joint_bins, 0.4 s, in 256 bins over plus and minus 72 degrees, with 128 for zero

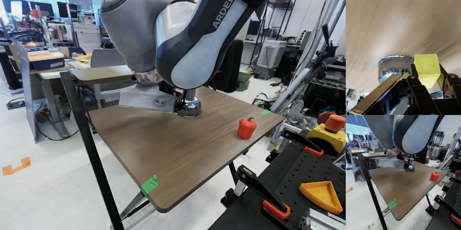R joints 42 47 -25 -103 -37 143 109, 649 112 45, 27 -55 -79, 82 56 -11, 30. Camera 256 427 282, 67 -57 -48, -62 -78 8

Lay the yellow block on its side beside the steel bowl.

128 132 128 130 128 131 133 0
